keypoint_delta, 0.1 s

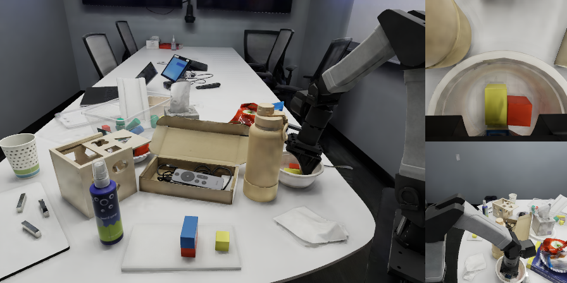R 296 422 678, -26 97 -1, 15 5 99, 25. Camera 458, 1 44 90, 100 -3 0

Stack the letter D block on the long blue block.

R506432497500501511498499498
